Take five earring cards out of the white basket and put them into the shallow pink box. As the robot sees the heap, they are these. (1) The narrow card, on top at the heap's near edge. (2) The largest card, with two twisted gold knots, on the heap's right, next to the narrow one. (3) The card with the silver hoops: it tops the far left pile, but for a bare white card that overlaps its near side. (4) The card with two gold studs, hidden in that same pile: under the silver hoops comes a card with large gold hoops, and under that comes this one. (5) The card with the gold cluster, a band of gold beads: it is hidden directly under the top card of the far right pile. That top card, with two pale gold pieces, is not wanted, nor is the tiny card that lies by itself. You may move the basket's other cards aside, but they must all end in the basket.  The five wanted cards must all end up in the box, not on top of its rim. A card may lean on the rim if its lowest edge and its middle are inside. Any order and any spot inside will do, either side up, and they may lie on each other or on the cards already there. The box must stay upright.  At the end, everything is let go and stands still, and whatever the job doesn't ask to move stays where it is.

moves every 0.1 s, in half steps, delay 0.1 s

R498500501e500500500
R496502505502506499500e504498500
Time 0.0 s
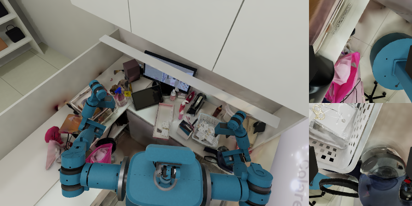C558 R620787363498600498600502493072e642769323 L418768403503600503599497489072e391752365

R490504510503514498500e505496502
R484506513503518498500e506492503
R479508516503522498500e509490504
R476510518503528496500e510488506
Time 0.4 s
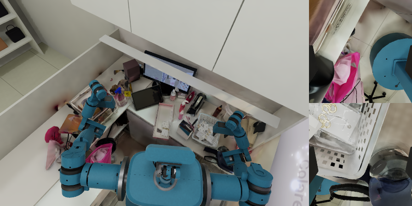C558 R617788365499600500598501481072e643768323 L418768403503600503599497489072e391752365

R473514517504530495500e511486508
R470518517505532497500e512488505
R470520517503534498500e512486505
R469522515503536498500e513486507
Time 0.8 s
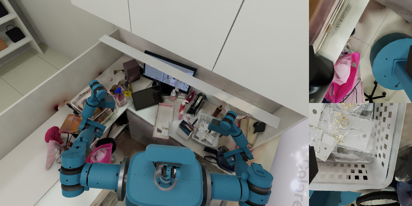C558 R610791370501600503589501454072e645765325 L418768403503600503599497489072e391752365

R469524510504536500500e512486505
R472526507503534501500e512486505
R475528505502534499500e512486505
R477528504502532499500e510488506
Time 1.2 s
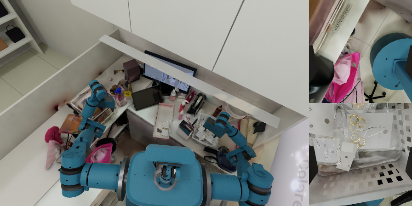C558 R604796372502600505575502434072e647762326 L418768403503600503599497489072e391752365

R479526500502528499500e509490504
R483524498500526500500e506492503
R487520498500520500500e505492502
R492516498500514500500e505494502
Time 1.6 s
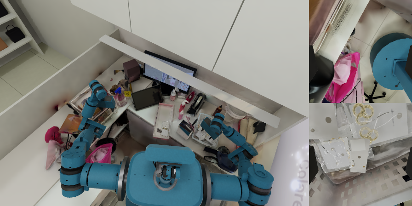C558 R599801372503600505557502418072e648760328 L418768403503600503599497489072e391752365

R496510497500508500500e504498500
R499506498e502500499
hold
hold
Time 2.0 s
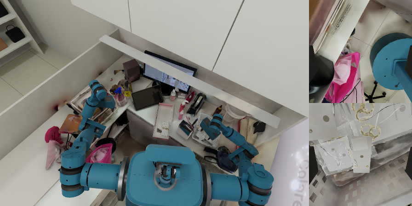C558 R598802372503600504554502416072e649759328 L418768403503600503599497489072e391752365

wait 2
R500516500e506500494
R501544502498500501500e518500488
R505550502e519498485
R508526498e511500491
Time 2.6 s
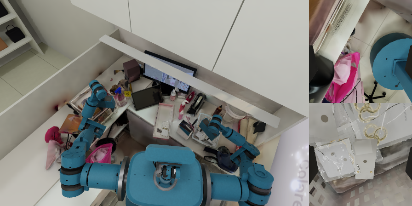C558 R598808373502600504554503416072e651759327 L418768403503600503599497489072e391752365

R503506498
hold
hold
hold
R500502500500500500460
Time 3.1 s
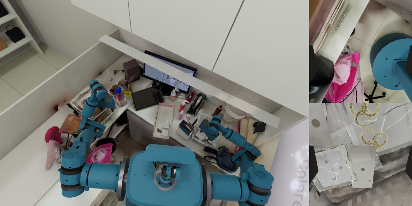C558 R599810372502600504554502416072e652759326 L418768403503600503599497489072e391752365

R502504499500500500460
R500506500500500500470
R500506500500500500486
R500506500500500500494
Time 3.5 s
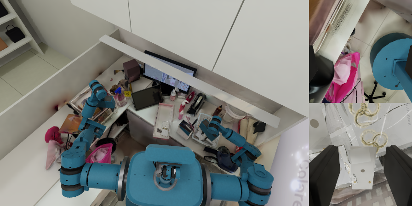C558 R599810372502600504554502416034e652759325 L418768403503600503599497489072e391752365

R499506498
R501504497
R502504499
R500506500
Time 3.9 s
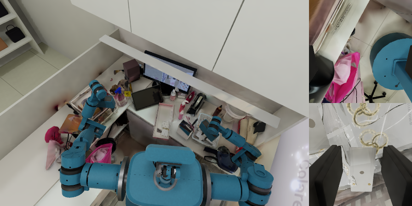C558 R599811372502600504554502416031e652760325 L418768403503600503599497489072e391752365

R500506500
hold
hold
Re494508497
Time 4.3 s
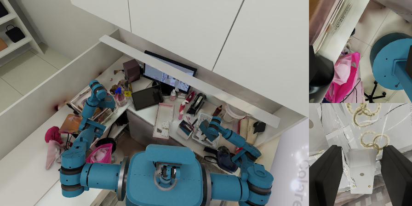C558 R599812372502600504554502416031e652760325 L418768403503600503599497489072e391752365

Re494508497
hold
hold
hold
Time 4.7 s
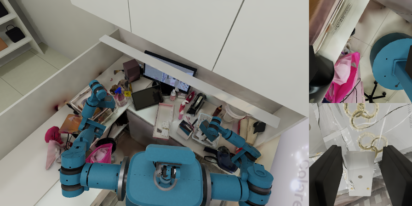C558 R600812372503600504554502416031e652761324 L418768403503600503599497489072e391752365

R497502499498502501500
R496502500
R498504501
R500508500
R500506500
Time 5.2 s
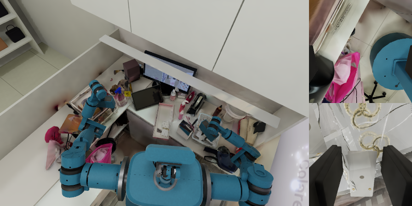C558 R599813372502600503553501415031e651761324 L418768403503600503599497489072e391752365

hold
R500500500500500500495
R500500500500500500495
R500500500500500500493
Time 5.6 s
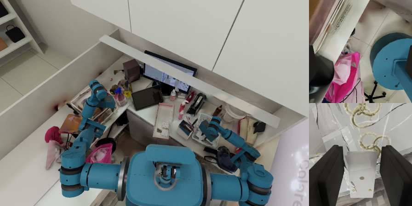C558 R599813372502600503553501415029e651761324 L418768403503600503599497489072e391752365

R500500500500500500493
R500500500500500500493
R500500500500500500493
R500500500500500500495
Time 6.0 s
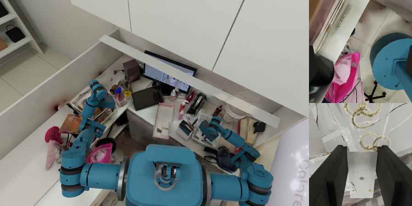C558 R599814372502600503553501415023e651761324 L418768403503600503599497489072e391752365

R500500500500500500495
R500496500500500500507
R500490500
R500480500
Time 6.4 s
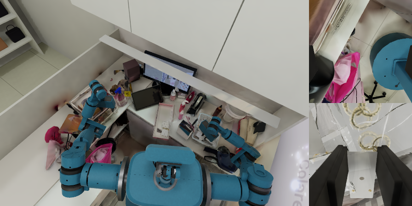C558 R599813372503600503553501415022e651761324 L418768403503600503599497489072e391752365

R498474501
R498478501
R500490500
hold
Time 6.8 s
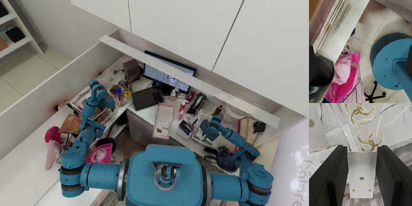C558 R599810372503600503553501415022e651760326 L418768403503600503599497489072e391752365

hold
hold
R496474509502502503500e500490509
R490410526506506515500e509466529
R483336539512508525500e517438548
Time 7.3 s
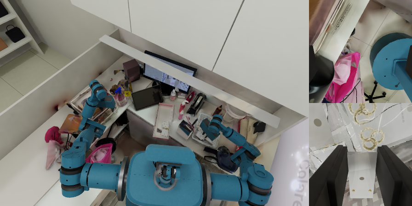C558 R598804373499600503552503415022e652757328 L418768403503600503599497489072e391752365

R483290535517504531500e522418556
R486282517522498531500e522412552
R493314499521496525500e518422540
R497382495513496516500e510448526
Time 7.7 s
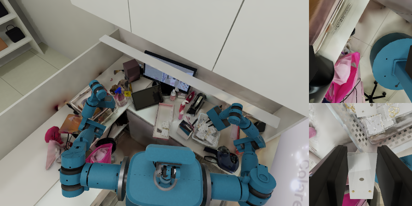C558 R595763377478596515548524416022e655743337 L418768403503600503599497489072e391752365

R501454497505498504500e503478510
R500492500
hold
hold
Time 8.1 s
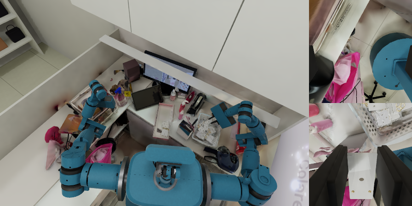C558 R595752377474595519548530417022e653738342 L418768403503600503599497489072e391752365

hold
R486496508505500497500e477506513
R452484520516498491500e422516541
R424470524522496490500e378518556
R431472516518496495500e395514542
R463488504507498501500e452506517
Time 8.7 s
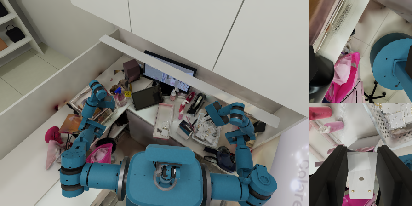C558 R583748381480593530551536422022e640740348 L418768403503600503599497489072e391752365

R491498500
hold
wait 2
R486504508e487500505
R447516527496506497500e453500515
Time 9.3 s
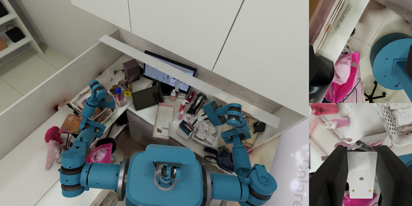C558 R582748381479593531550537422022e634740350 L418768403503600503599497489072e391752365

R398534547493512495500e412498526
R360548557494514490500e376496528
R341556559500514484500e351494521
R333556554507514480500e340490509
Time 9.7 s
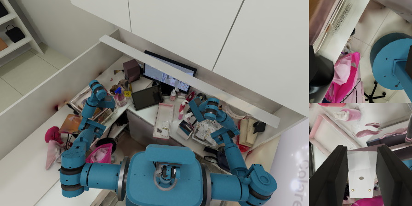C558 R560756392487595529544532416022e615740354 L418768403503600503599497489072e391752365

R343548543515512478500e342486496
R365532534521508477500e361486485
R395516522522504481500e389486482
R437506510515502490500e435490486
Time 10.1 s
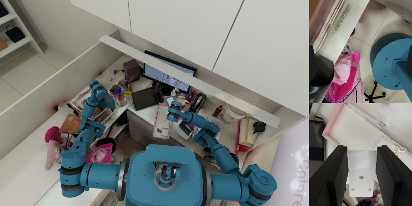C558 R529764402505591541542536417022e586737353 L418768403503600503599497489072e391752365

R476502502505500497500e476496493
R496500500
hold
hold
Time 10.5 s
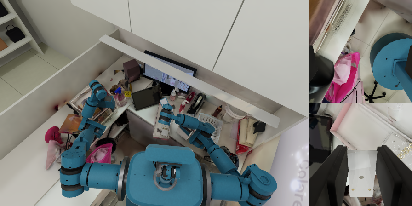C558 R524765402508589545543538418022e579736352 L418768403503600503599497489072e391752365

hold
R496514500497500499500e497500499
R488552500487498498500e496500497
R481598499474498498500e496502497
R482632496466502501500e494502497
R488648495462508505500e495504496
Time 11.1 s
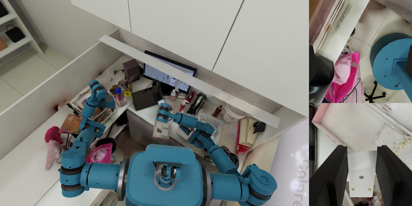C558 R520780402507594533543527414022e578736351 L418768403503600503599497489072e391752365

R498646497465516510500e495506496
R505632502470522512500e495506496
R512610509477524513500e495504496
R515580515485522510500e496504497
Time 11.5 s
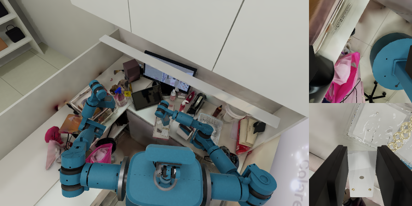C558 R519812403500600506529506404022e577737351 L418768403503600503599497489072e391752365

R512546509492514507500e499504498
R505516504499506503500e502502499
hold
hold
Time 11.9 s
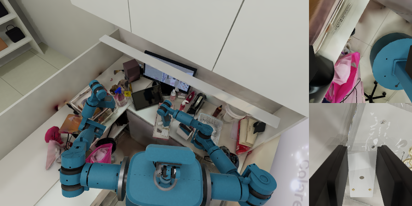C558 R521818404497600503523504403022e577738350 L418768403503600503599497489072e391752365

hold
hold
R500500500500500500540
R500500500500500500540
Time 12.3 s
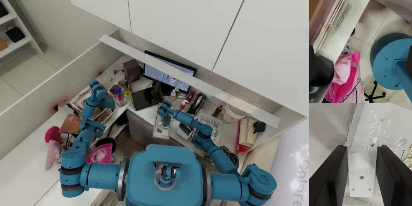C558 R521818404497600503523504403028e577738350 L418768403503600503599497489072e391752365

R500500500500500500528
R500500500500500500512
hold
hold
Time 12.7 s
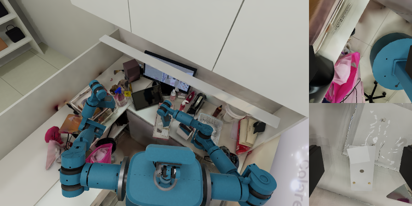C558 R521818404497600503523504403062e577738350 L418768403503600503599497489072e391752365

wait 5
R498492497e500498500
R488468486499502503500e508500502
R477434479499502507500e519500505
R475402480502504512500e528502510
R483378486509508516500e535504510
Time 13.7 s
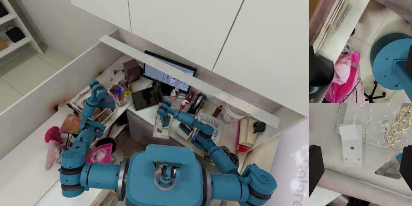C558 R517808400494600503521504402062e580738351 L418768403503600503599497489072e391752365

R500364496514512517500e539506508
R518360504517516518500e536506507
R528372510516518516500e531504506
R530398509513516516500e523504503
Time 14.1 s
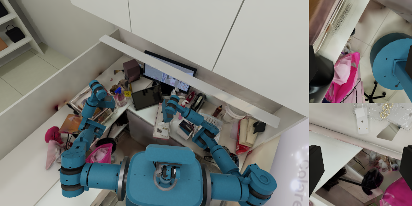C558 R519780399483598514509516402062e587740352 L418768403503600503599497489072e391752365

R522438506510510510500e515504503
R511478503504504503500e507500501
R503496501
hold
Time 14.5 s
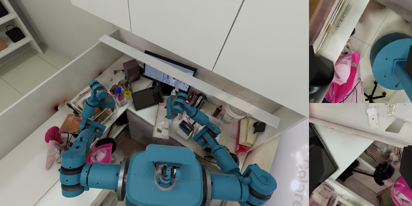C558 R523769400479596521502522402062e591740353 L418768403503600503599497489072e391752365

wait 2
R516496496498504501500e514502501
R560488485493510504500e548506503
R616478474489518504500e590510505
R661468461489524501500e620508502
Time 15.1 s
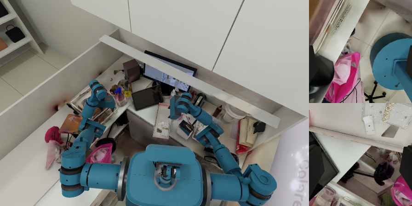C558 R532767398479596518496518402062e598741353 L418768403503600503599497489072e391752365

R688462448492526498500e639504494
R697464439494526494500e642500483
R684468436498524492500e629498477
R648476445501518490500e603498475
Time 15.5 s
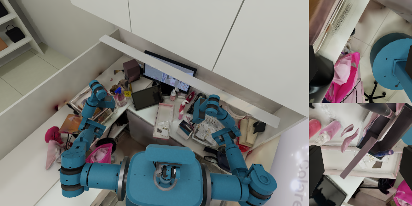C558 R575759383486598516476512404062e625742351 L418768403503600503599497489072e391752365

R592486465503510494500e563496481
R537494489e526498493
R506498499
hold
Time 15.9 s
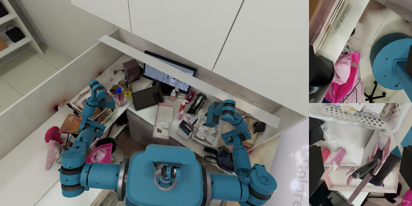C558 R587757379489598518472515405062e637742348 L418768403503600503599497489072e391752365

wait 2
R522556499490518494500e514524481
R576682485473550476500e547572433
R629774449463568459500e570600390
R624730431469550460500e558578402
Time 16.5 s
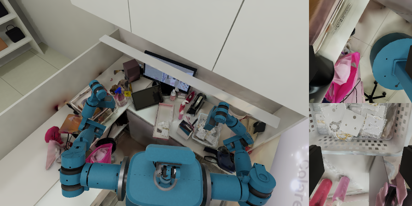C558 R597781377504600507451508413062e642749341 L418768403503600503599497489072e391752365

R561602457485518481500e525532454
R512520489
hold
hold
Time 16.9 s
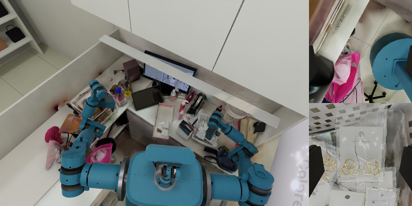C558 R609803370517598495439506421062e648758330 L418768403503600503599497489072e391752365

hold
R503516501e505500497
R507546501499502498500e517500489
R509550500e518500488
R508526498e510500492
R503506498
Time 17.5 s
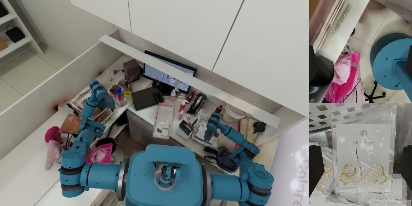C558 R610809371517598495439507421062e650758329 L418768403503600503599497489072e391752365

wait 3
R500502500
R501504497
R501506497
R502506499
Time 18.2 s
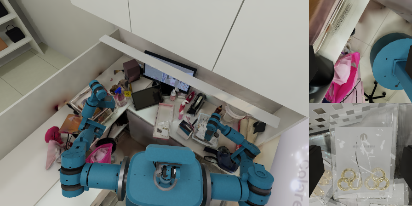C558 R610810370517598495439507421062e651758328 L418768403503600503599497489072e391752365

R502504499
R502504499
R502504499
R502504499
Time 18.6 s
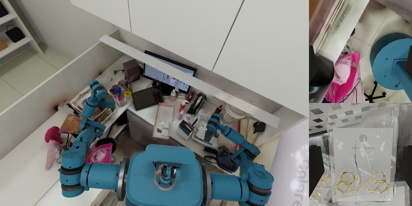C558 R610811370517598495439507421062e651758327 L418768403503600503599497489072e391752365

R502504499
R501506497502498499500
R501506497
R503504498
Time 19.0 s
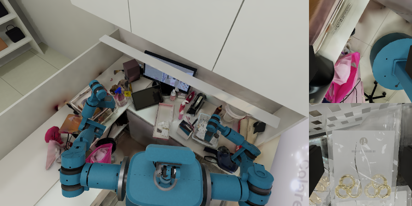C558 R611813370518598496439508421062e651759327 L418768403503600503599497489072e391752365

R502502499
hold
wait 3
R500502500498500501500
R500506500499500503500
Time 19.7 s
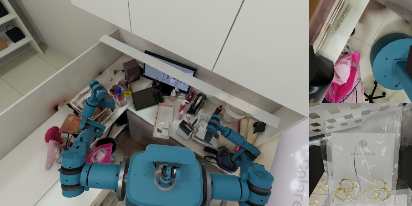C558 R611813370518598496439508421062e651759326 L418768403503600503599497489072e391752365

R501508502
R502508499
R500504500
hold
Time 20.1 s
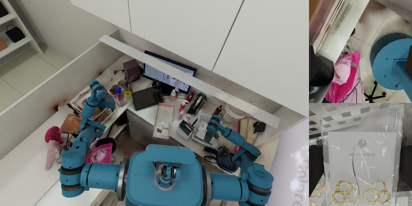C558 R611814370516599496439507421062e652759326 L418768403503600503599497489072e391752365

R500500500498500501495
R500500500498500501495
R500500500500500500493
R499500498500500500493
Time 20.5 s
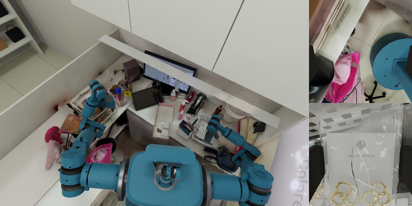C558 R611814370517599496439507421058e652759326 L418768403503600503599497489072e391752365

R500500500500500500493
R500500500500500500493
R500500500500500500493
R500500500500500500494
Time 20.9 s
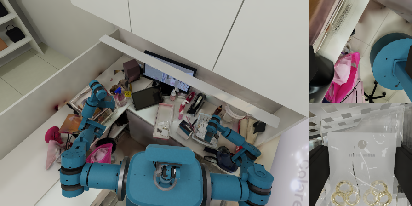C558 R611814369516599496439507421051e652759326 L418768403503600503599497489072e391752365

R500500500500500500495
R500500500500500500495
R500496500500500500507
R498490501
R498482501
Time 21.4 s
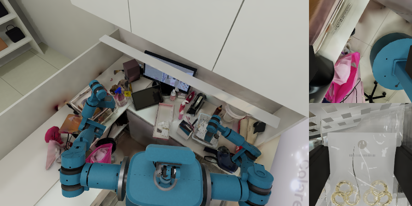C558 R611814369517598495439506421051e652759326 L418768403503600503599497489072e391752365

R500474500
R500476500
R500490500
hold
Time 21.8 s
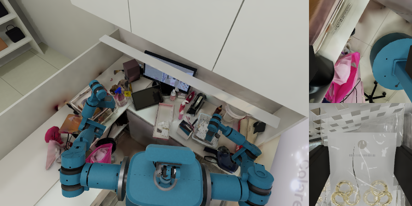C558 R611810369517598495439506421051e652758327 L418768403503600503599497489072e391752365

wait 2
R477472504501492506500e490494515
R420400508502470520500e463480545
R369322504506444531500e433460581
R361280488516422532500e412442597
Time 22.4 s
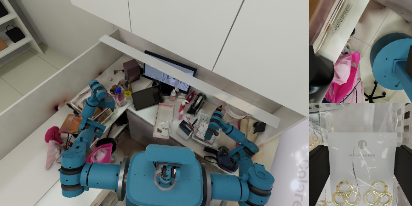C558 R600795369508600497452501412051e647755333 L418768403503600503599497489072e391752365

R390286472524412526500e406432594
R430328468527422515500e415434574
R463396479522450506500e443454545
R484460493511480503500e477482517
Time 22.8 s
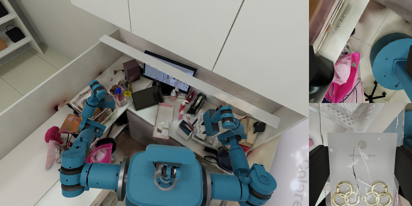C558 R581756364490599511507512401051e630743350 L418768403503600503599497489072e391752365

R496492497
hold
hold
hold
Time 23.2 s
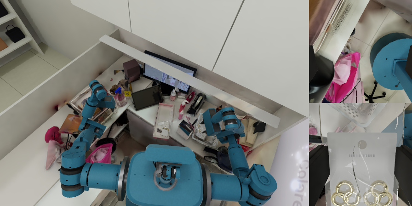C558 R580753363488598514512515402051e627740352 L418768403503600503599497489072e391752365

R493502504e496500500
R477504513500494500500e484498504
R457506526501486497500e470498508
R438512537504482495500e456496511
R424516544506480494500e444498510
